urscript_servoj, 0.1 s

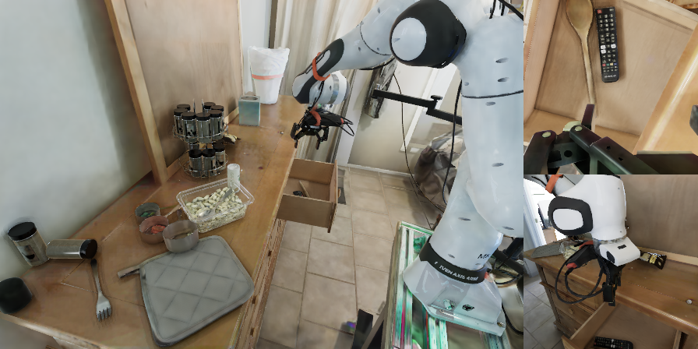R joints 6 24 -43 -116 26 135 5, 502 -345 41, 7 1 -100, 84 54 6, 87. Camera 234 599 505, 38 -76 -53, -88 -47 5
servoj([0.1049, 0.4229, -0.7577, -2.0251, 0.4505, 2.3501, 0.0949])
rq_move(0)

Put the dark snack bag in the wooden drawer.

servoj([0.1346, 0.4435, -0.7556, -1.9810, 0.4538, 2.3606, 0.1787])
